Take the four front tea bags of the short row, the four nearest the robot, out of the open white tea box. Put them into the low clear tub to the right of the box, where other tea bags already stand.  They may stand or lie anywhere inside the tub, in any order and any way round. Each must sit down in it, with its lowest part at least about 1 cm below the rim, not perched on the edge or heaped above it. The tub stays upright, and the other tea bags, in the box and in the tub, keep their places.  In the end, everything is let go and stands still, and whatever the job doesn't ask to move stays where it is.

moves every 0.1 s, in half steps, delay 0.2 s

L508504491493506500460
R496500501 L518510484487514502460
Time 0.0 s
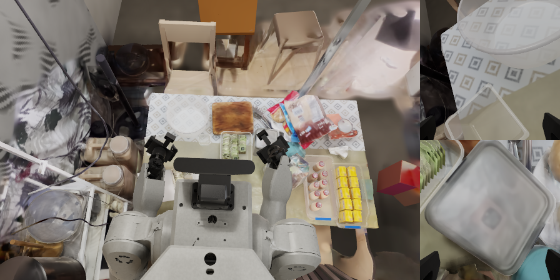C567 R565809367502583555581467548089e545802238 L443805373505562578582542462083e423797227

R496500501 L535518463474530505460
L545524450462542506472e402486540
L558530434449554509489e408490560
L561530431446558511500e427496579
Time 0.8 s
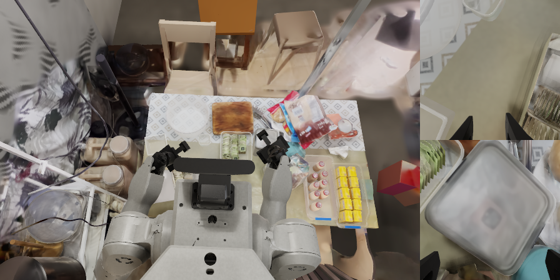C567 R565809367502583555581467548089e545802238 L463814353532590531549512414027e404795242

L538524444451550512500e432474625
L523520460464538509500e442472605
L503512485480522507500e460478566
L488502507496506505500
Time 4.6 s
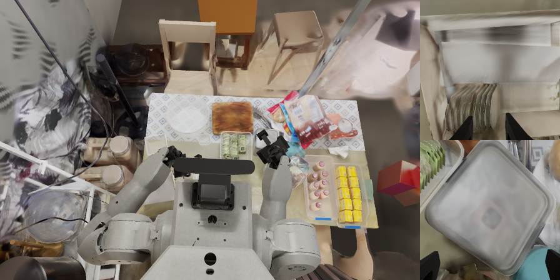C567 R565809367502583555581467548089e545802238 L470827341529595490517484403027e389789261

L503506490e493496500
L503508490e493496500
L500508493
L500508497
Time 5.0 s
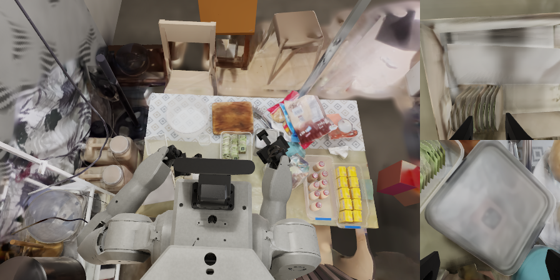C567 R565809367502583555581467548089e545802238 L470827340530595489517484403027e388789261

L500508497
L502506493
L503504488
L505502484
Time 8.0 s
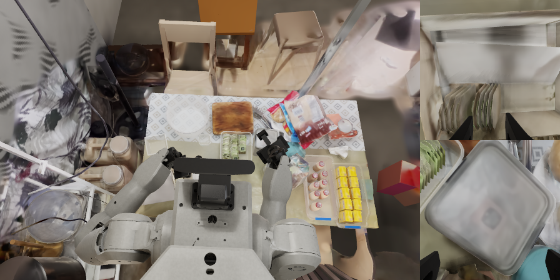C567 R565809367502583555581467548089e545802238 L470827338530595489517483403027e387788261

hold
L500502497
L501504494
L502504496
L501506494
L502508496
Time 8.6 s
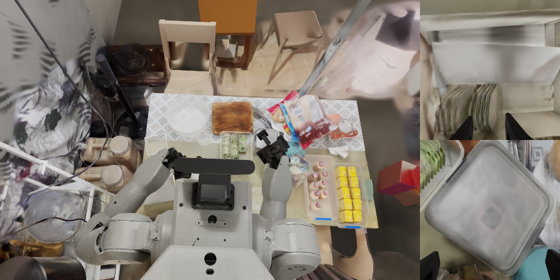C567 R565809367502583555581467548089e545802238 L470827338530595489517483403027e386788260

L502508496
L502506496
L502504493
L503502490
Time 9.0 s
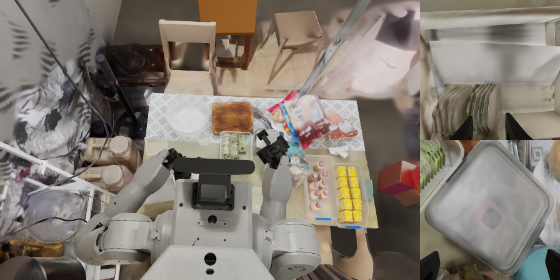C567 R565809367502583555581467548089e545802238 L470828337529595489517484403027e386788260

L504502489
L502502493
L504502495
L502502496
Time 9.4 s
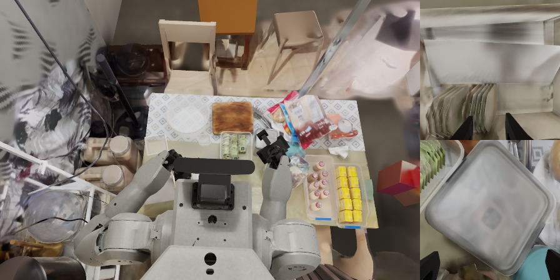C567 R565809367502583555581467548089e545802238 L470829336529595489517484403027e386788259

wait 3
L504500495
L503500490
L503500488
L503502488
L501498494
L500492500
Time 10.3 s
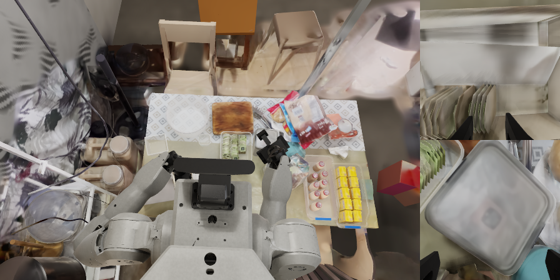C567 R565809367502583555581467548089e545802238 L471829334529595489517484403027e386787257

L499492506
L497494512
L495496514
L495498516
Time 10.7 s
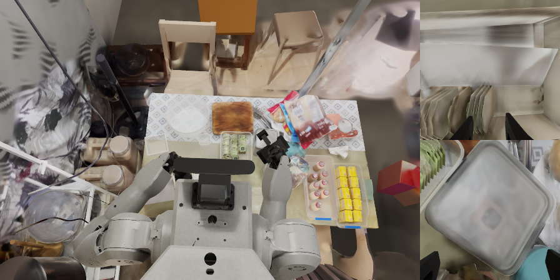C567 R565809367502583555581467548089e545802238 L471828334530595489517483403027e386787258

L496500511
L499498506
L500496503
L500498503
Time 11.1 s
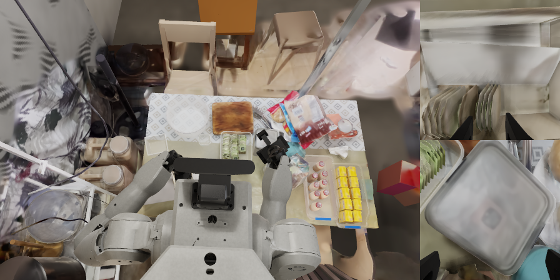C567 R565809367502583555581467548089e545802238 L470828336529595489518484403027e386788259

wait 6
L503504500
L503508500
L503514498
L505518494
L506520491
L506522488
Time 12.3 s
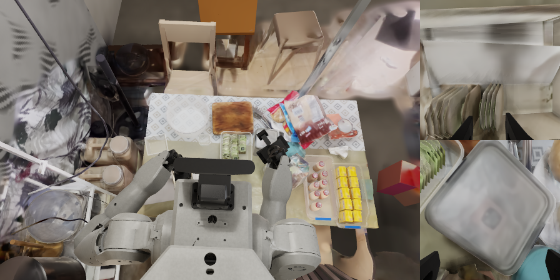C567 R565809367502583555581467548089e545802238 L470829337529595490518484403027e387788259

L504518489498500501495
L504514492500500500495
L503506498500500500492e515508486
L502504496500500500492e514508489
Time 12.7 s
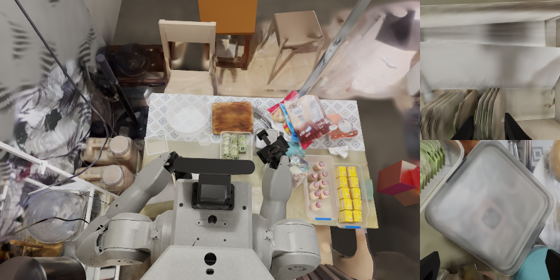C567 R565809367502583555581467548089e545802238 L471832335529595489517484403022e388788257

L503502498499498498492
L502504496499500498494
L503504498500500500495
L503504498
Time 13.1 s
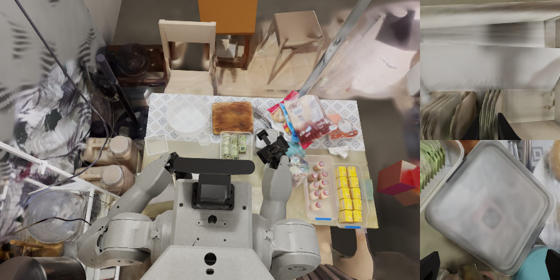C567 R565809367502583555581467548089e545802238 L471833335529595489517483403013e389789256

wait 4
L502484499502502499500
L502468499502506499500
L506428498506514498500
L509398498508520497500
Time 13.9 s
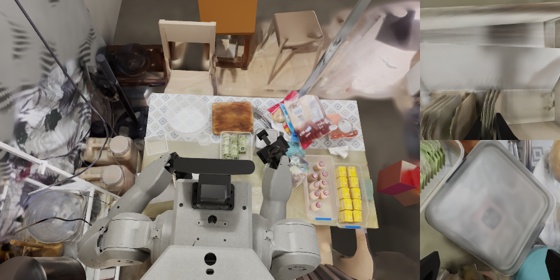C567 R565809367502583555581467548089e545802238 L472829333530595488514483402012e388788258

L537394522517538492500
L563412537524554489500
L606448550528572484500e530504628
L634470561531582481500e552504644
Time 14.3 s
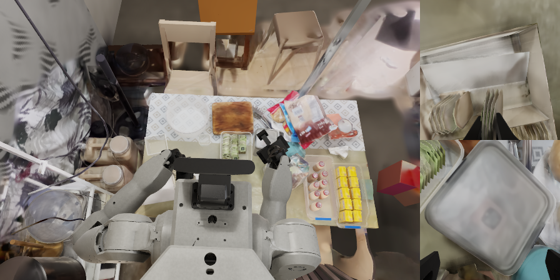C567 R565809367502583555581467548089e545802238 L478815335531595489492491401012e386787267

L654486576537594479500e570502658
L675490588540608477500e592498674
L697488594545620473500e612492686
L716488599548630471500e629482696
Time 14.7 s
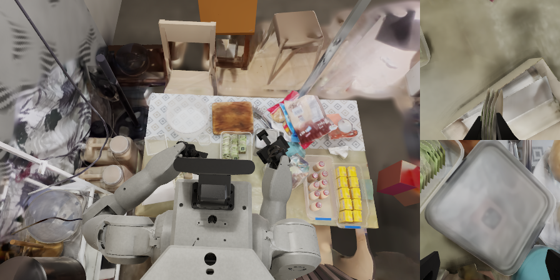C567 R565809367502583555581467548089e545802238 L495813341534593488455505411012e393788284

L722488600550632470500e639472696
L728486601550636470500e648462694
L699484587542618473500e632456671
L671482573536602478500e616454648
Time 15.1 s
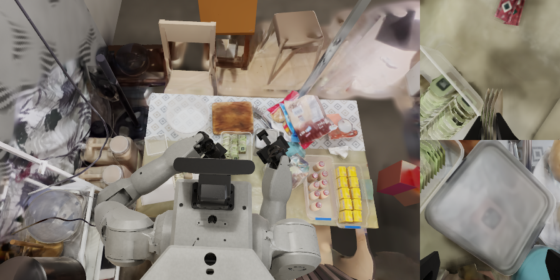C567 R565809367502583555581467548089e545802238 L515814350538592487423524441012e405787302

L627482554528574484500e586460610
L582482538517548489500e557470575
L538482524509520496500e529482538
L507486512
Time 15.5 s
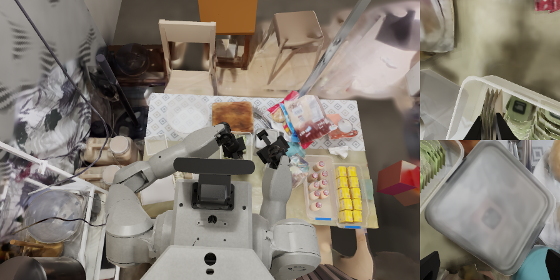C567 R565809367502583555581467548089e545802238 L536813358540590483409538483011e417784317

L494500502
L494500502
L494500502
L494500502
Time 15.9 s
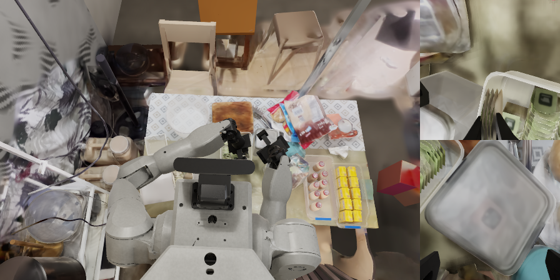C567 R565809367502583555581467548089e545802238 L538811360541590484409539485011e420782321

L497500502
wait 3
L501514502
L502530503
L505558504
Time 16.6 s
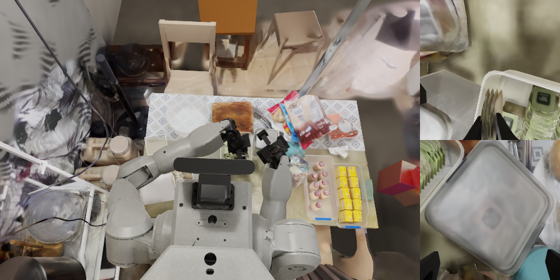C567 R565809367502583555581467548089e545802238 L537812360541590485409539485011e420782320

L507582500
L505574496
L508554494
L509534496
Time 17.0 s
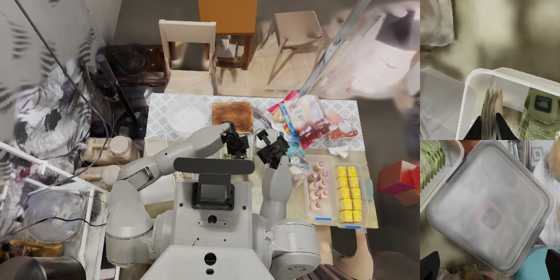C567 R565809367502583555581467548089e545802238 L537826362540590485409538484011e420784318

L508528497
L508514497
L506506498
L508500497
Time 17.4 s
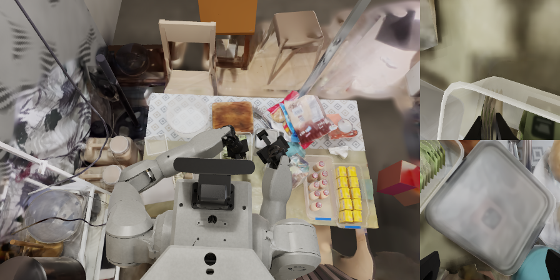C567 R565809367502583555581467548089e545802238 L537831362540590485409538484011e421785317

L508498497
L506498495
L506498495
L505500496
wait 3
